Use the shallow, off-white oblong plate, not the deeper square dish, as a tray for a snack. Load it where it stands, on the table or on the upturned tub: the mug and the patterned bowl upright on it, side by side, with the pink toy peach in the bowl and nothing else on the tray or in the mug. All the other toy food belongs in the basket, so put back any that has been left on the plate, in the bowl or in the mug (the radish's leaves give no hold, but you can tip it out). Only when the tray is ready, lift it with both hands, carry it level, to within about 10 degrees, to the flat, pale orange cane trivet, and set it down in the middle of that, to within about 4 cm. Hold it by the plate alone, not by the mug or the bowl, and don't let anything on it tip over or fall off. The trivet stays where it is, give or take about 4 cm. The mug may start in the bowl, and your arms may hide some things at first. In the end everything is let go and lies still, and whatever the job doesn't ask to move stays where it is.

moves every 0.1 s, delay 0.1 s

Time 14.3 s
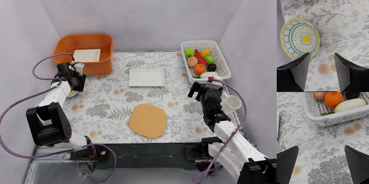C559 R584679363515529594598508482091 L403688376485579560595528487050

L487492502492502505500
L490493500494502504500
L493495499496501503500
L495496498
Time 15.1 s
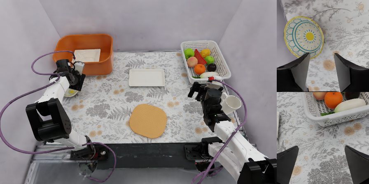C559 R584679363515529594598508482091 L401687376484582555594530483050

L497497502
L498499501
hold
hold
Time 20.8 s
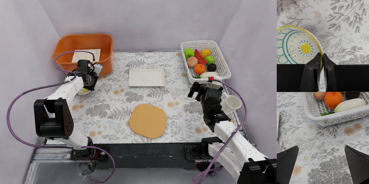C559 R584679363515529594598508482091 L425692375494586551591526468004

L529466506509501503496
L530465508509501502496
L530465509509500502496
L537466509509500503496
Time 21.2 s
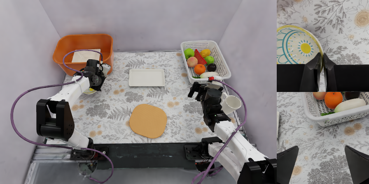C559 R584679363515529594598508482091 L436690375496586551589526463004

L531470509509500502496
L531475511508500502496
L529480512506499502496
L536481515506500502496
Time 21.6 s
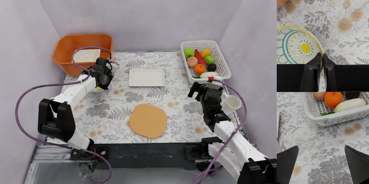C559 R584679363515529594598508482091 L449686376499585553587527458004

L531483514506501502496
L531486515506501502496
L530488518506500502496
L537488523506501502496
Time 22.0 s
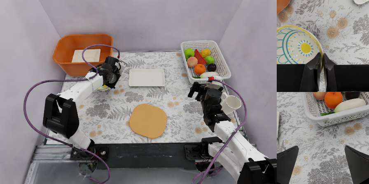C559 R584679363515529594598508482091 L460687378501585553584527454004

L531487519507501501496
L531488520507501501496
L531488521507501501496
L539488528507501501496
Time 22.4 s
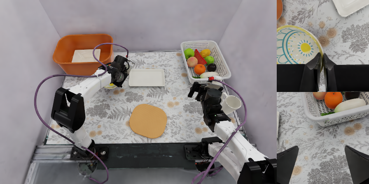C559 R584679363515529594598508482091 L468688381503585553583527451004

L532488522507501501496
L532489520507501501496
L531489519506501501496
L539489526507502501496
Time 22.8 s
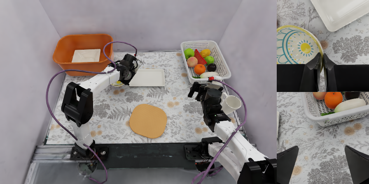C559 R584679363515529594598508482091 L480690387506585553580527446004

L532488521507501500496
L532490518506502501496
L533489518506502501496
L540488524507502500496
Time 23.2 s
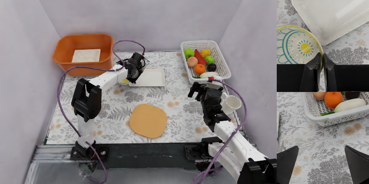C559 R584679363515529594598508482091 L491692392509585552577527443004

L533488519507502500496
L529489514506501501496
L523488512505501501496
L524486515506500501496
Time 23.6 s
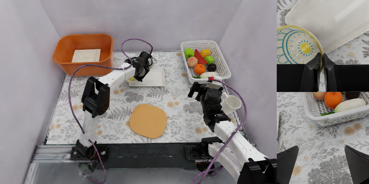C559 R584679363515529594598508482091 L499694395511585552575527440004

L523486514506501501496
L519487510505501501496
L515486508505500501496
L512485508505500501496
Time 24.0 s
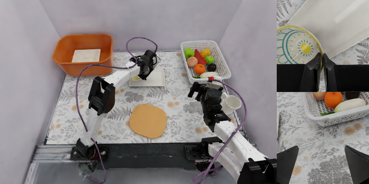C559 R584679363515529594598508482091 L504695398512584552574527438004

L512485508505500501496
L513485508506500501496
L513486507506500501496
L513486506506500501496
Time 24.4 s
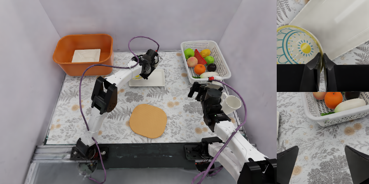C559 R584679363515529594598508482091 L507696400513584552573527438004

L510485506506500501496
L507483506506500501496
L505483505506499501496
L504482505506499500496
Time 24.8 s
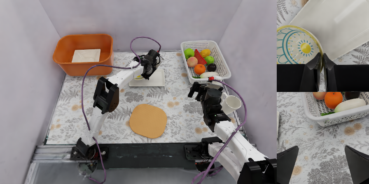C559 R584679363515529594598508482091 L508696400513585552573527437004

L505483505506499500496
L505483505506499500496
L504484505506499500496
L503487504505499500496
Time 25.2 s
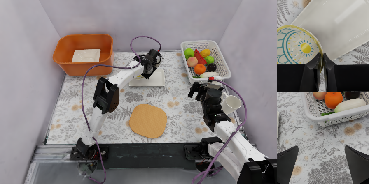C559 R584679363515529594598508482091 L509694400513583554573529438004

L500493502
L499494503
L499495503
L500495502
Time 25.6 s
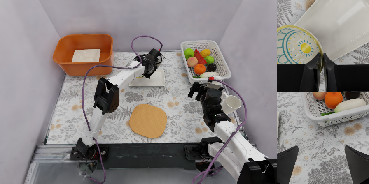C559 R584679363515529594598508482091 L509693400511583555573531439004

L501495502
L501495502
L501496501
L501496501
L500496501
L500496500
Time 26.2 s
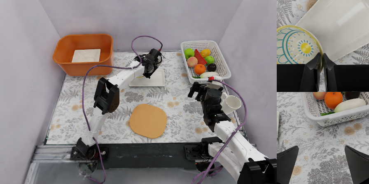C559 R584679363515529594598508482091 L510693401512582556573531439004

L500497500
L500497500
L500497500
L500497500
L500497500
L499497500
L500497500
L501505499
L502513498
L501513499
L500519497
L501519497
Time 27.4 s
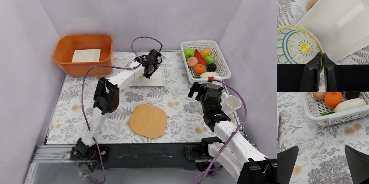C559 R584679363515529594598508482091 L510695401512581557573531439004

L501520497
L501518497
L502515498
L501514498
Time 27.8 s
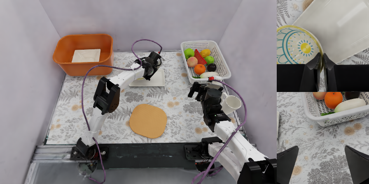C559 R584679363515529594598508482091 L510698401512581557573531439004

L501515497
L500518496
L499518496
L500515496
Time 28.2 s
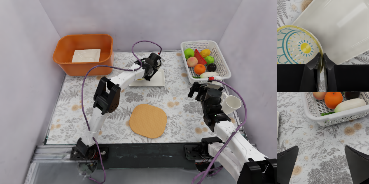C559 R584679363515529594598508482091 L510701401513581557573531440004

L500512496
L500511496
L499511496
L499511495
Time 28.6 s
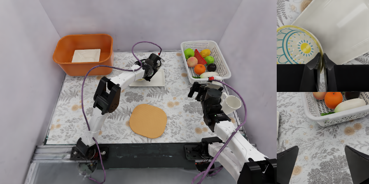C559 R584679363515529594598508482091 L510701402513581558574531440004

L499511495
L499510495
L500506497
L501503498
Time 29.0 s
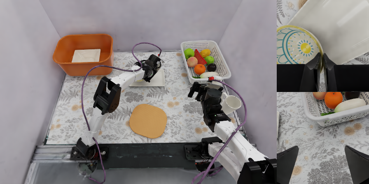C559 R584679363515529594598508482091 L509703401512582556573531440004

L502502499
L502502499
L501502499
L501502499
